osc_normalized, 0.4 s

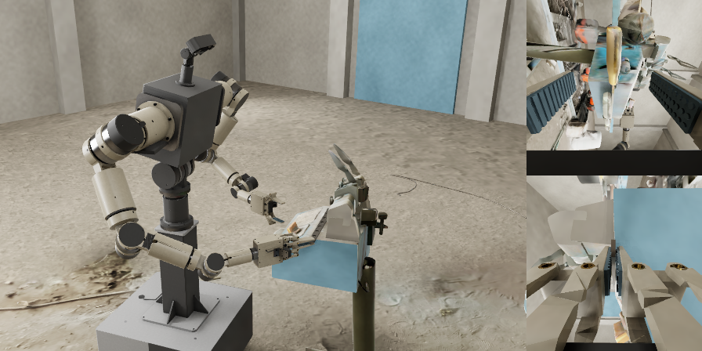R 589 -282 871, 70 72 0, 1 0 -100, 4. L 366 128 761, 87 -49 2, 0 5 100, 74. Camera 983 -1730 1634, -33 88 -34, 94 35 0

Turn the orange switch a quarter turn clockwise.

[0.000, 0.000, 0.000, 0.000, 0.000, 0.000, 0.47, -0.003, 0.001, -0.006, 0.000, 0.000, 0.000, -1.00]
